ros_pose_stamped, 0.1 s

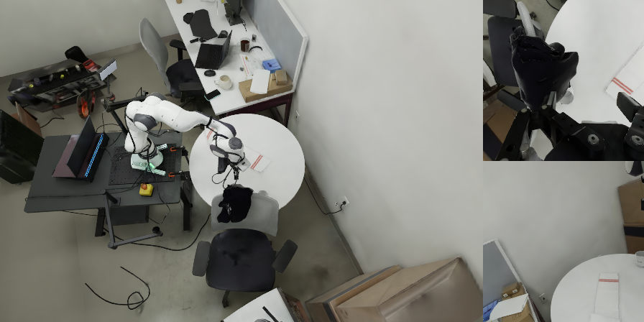R 586 -246 430, 0 0 -100, 5 100 0, 88. Camera 574 -957 1971, 3 45 -89, 100 -6 0
pose: {position: {x: 0.5863, y: -0.2463, z: 0.4295}, orientation: {x: -0.024, y: -1.000, z: 0.000, w: 0.002}}
gripper: {position: 0.0880}

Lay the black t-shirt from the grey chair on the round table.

pose: {position: {x: 0.6143, y: -0.2823, z: 0.4199}, orientation: {x: -0.018, y: -1.000, z: -0.005, w: 0.004}}
